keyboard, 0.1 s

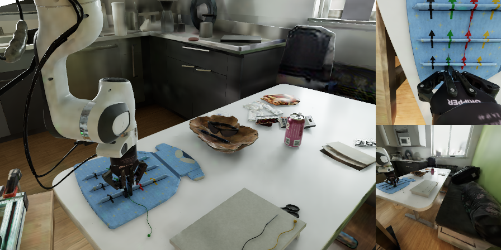R -179 552 680, -1 100 0, 83 1 56, 13. Camera 572, 0 44 90, 100 0 0

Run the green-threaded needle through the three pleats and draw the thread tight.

> r3 s1 z3
